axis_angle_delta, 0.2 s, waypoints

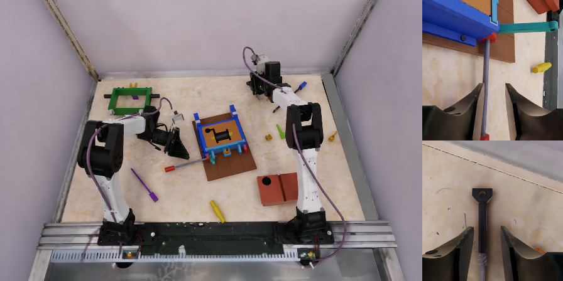R 646 -197 33, 79 28 -55, 34 -94 1, 31. L 285 103 60, -14 -92 -36, -67 -18 72, 25. Camera -159 -17 945, 49 3 -87, 0 -100 -3

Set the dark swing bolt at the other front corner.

right position: -0.6 0.3 -1.2; rotation: -0.31 0.89 0.35 2.6; gripper: 3.2
left position: 0.0 0.0 0.1; rotation: -0.43 -0.19 -0.88 0.8; gripper: 2.6
